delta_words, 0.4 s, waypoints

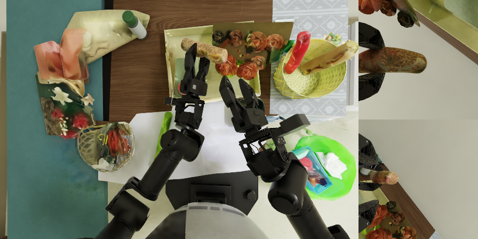R 63 624 131, -29 29 91, 71 71 0, 68. L -39 705 257, 14 2 99, -63 -77 11, 38. Camera 934, -15 99 2, 99 15 0

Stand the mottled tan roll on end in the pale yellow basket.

R left 6 up 4 tipleft 1 close 1 L right 13 up 8 ccw 1 tipright 2 close 6
